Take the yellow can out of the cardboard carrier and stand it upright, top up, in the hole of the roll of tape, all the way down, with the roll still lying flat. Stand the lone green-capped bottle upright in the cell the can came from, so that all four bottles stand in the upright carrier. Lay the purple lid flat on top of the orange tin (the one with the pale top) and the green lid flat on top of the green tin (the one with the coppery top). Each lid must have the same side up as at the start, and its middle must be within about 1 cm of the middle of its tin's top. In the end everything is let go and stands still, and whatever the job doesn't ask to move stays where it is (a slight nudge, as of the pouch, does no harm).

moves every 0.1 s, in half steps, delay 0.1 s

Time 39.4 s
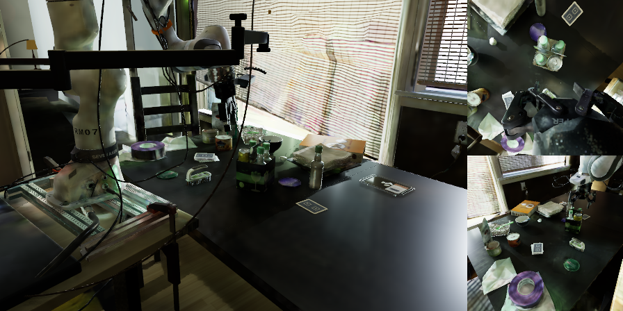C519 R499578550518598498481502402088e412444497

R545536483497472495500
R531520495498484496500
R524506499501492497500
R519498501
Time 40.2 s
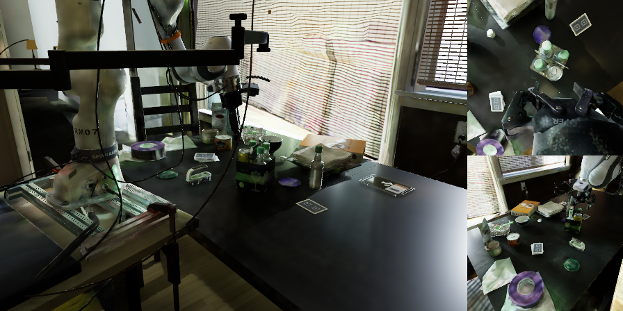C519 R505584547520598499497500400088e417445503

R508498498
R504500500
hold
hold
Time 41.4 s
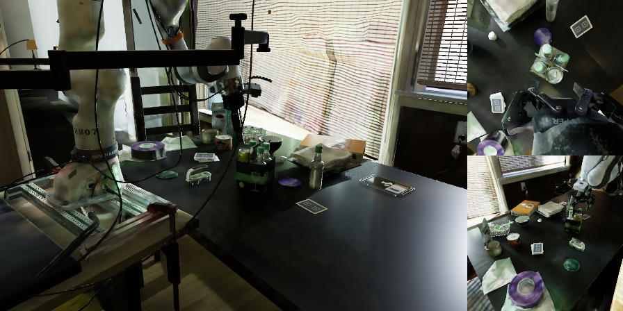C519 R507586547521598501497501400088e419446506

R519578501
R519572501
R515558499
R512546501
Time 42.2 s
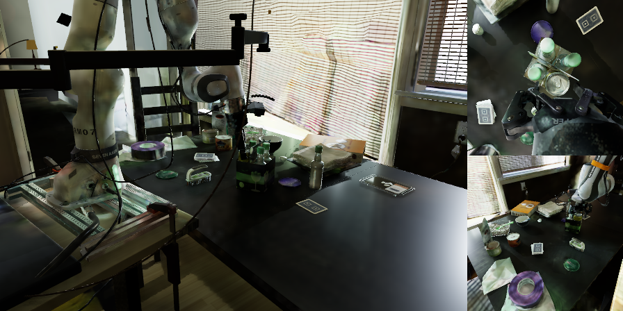C519 R510601546520598499498500400088e429453519

R499498503
hold
hold
hold
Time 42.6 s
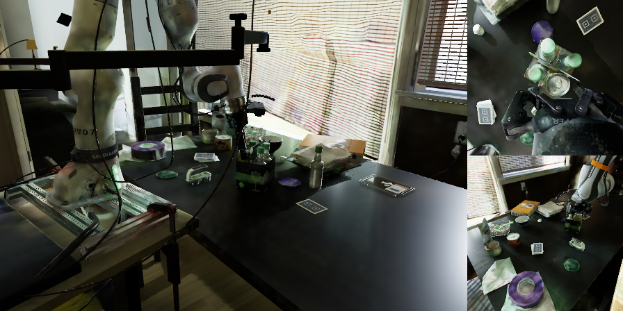C519 R510601547520598500498500400088e429453519

hold
hold
R498496501500500500460
R498496501500500500460
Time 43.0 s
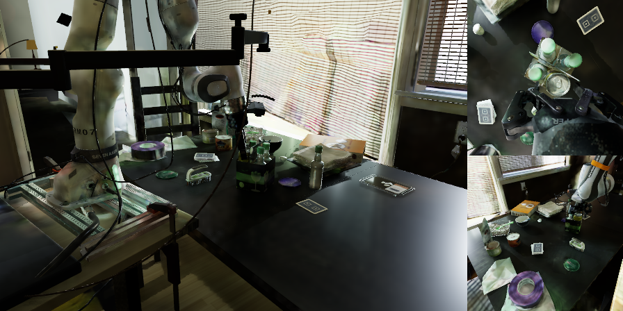C519 R510601547520598500498500400087e429453519

R498496501500500500460
R498496501500500500460
R496482500500500500460
R495468498500500500460
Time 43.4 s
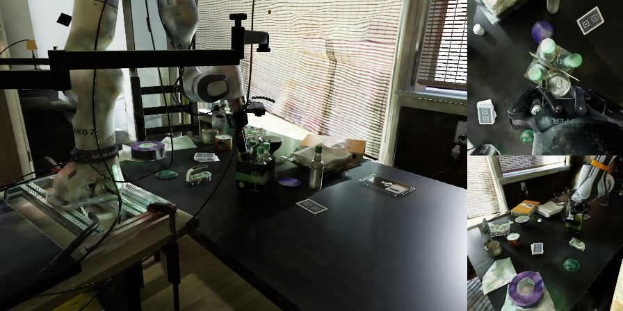C519 R510601547520598500498500400058e429452518

R492446497500500500460
R491426496500500500460
R489406497
R486392496
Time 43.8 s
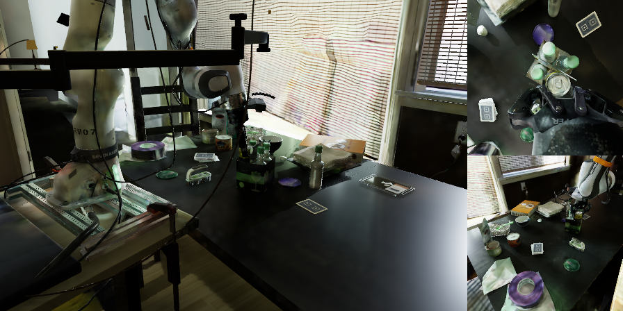C519 R511596547521598499500499400057e426451515

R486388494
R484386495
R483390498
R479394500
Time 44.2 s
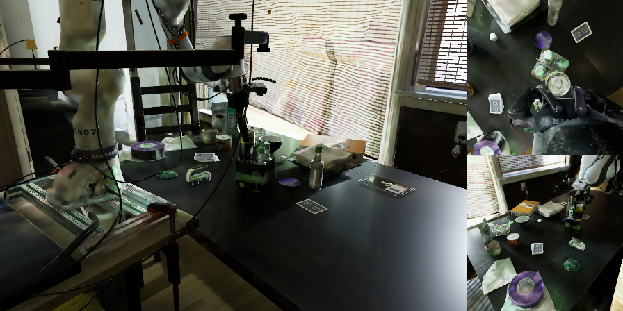C519 R511582547521598500501500400055e418446505

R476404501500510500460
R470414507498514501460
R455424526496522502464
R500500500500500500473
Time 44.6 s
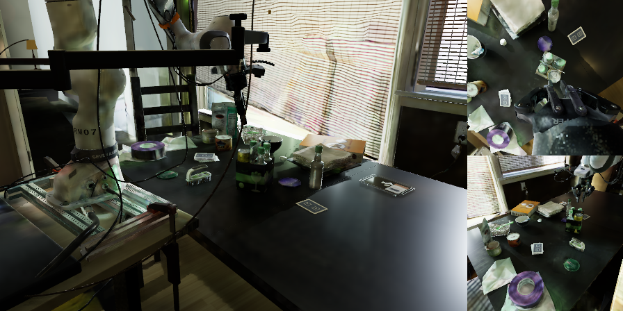C519 R508567548521598501498502400022e410443494

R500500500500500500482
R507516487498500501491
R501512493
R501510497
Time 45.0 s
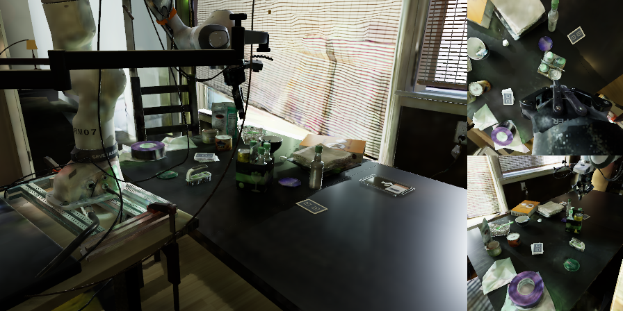C519 R508565549521598501497502400000e408443492

R499510498
R499492498499508503540
R498476496499516503540
R494472485499542507540
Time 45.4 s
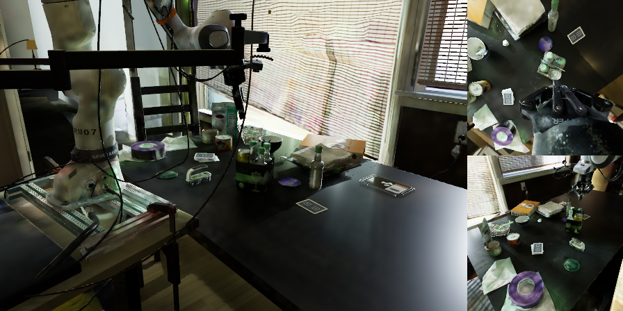C519 R508565549521598501496502400007e408443492

R490472476501568511540
R486488478502588512540
R489504483502598512540
R493518490505604513540
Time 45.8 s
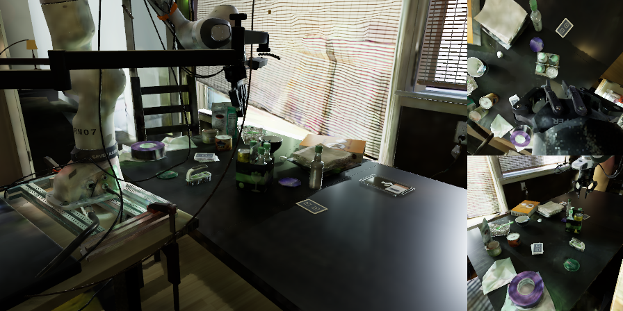C519 R506562546516599497466503406041e408443491

R497526495505606513540
R504532498505608513534
R506534499505608513525
R507534501506608511517
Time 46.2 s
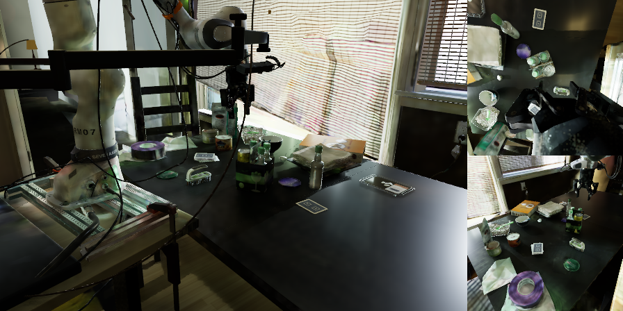C519 R505564545507600497424504436075e409443494

R507532501507608510508
R507530501508608507500
R507530501510608506500
R508530503511608503500
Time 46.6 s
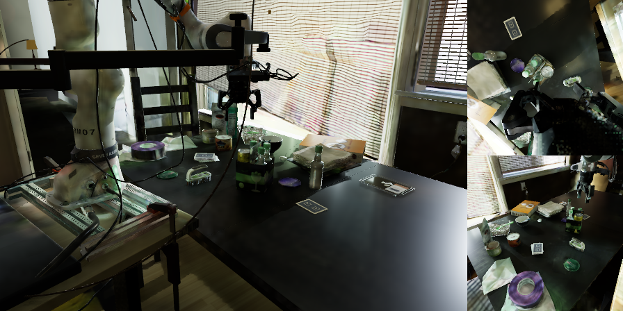C519 R505569545501600500401501483088e412444497

R508532503512608501500
R504534503510608497500
R500536500512608496500
R498536501511608494500
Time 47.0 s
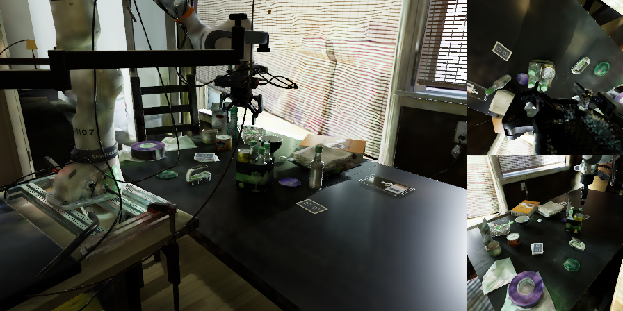C519 R506572546503600506407500536088e414444498

R496536500510608493500
R495538498509608491500
R496538497508608489500
R497544495505608488500
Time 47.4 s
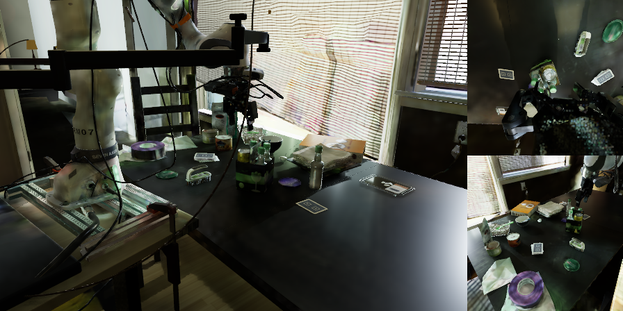C519 R506576546510599509439500579088e414444499

R497548495505606488500
R497550495503586489500
R497550495503564492500
R497538495500540496500
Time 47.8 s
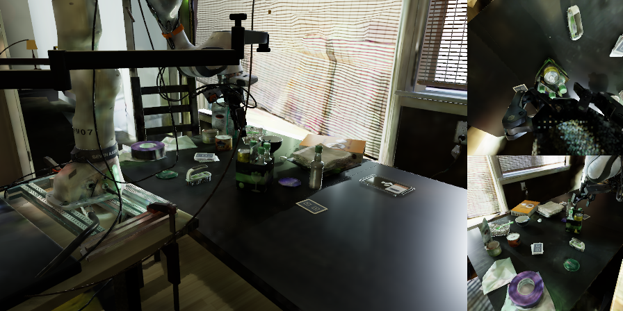C519 R506581546519598504483499598088e415444501

R499526494499522498500
R500516496499512498500
R500510496499508498500
R500510496
